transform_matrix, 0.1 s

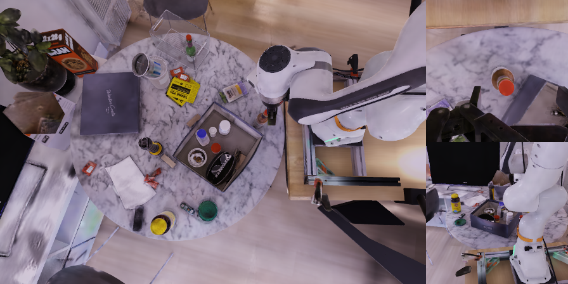R 267 -21 232, -26 1 -97, 5 100 0, 88. Camera 487 251 996, 0 -18 -98, -100 -4 0
matrix: -0.965 0.048 -0.259 0.267 0.047 0.999 0.009 -0.021 0.259 -0.003 -0.966 0.232; gripper: 0.088

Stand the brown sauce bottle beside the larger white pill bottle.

matrix: -0.965 0.048 -0.259 0.267 0.047 0.999 0.009 -0.021 0.259 -0.003 -0.966 0.233; gripper: 0.086
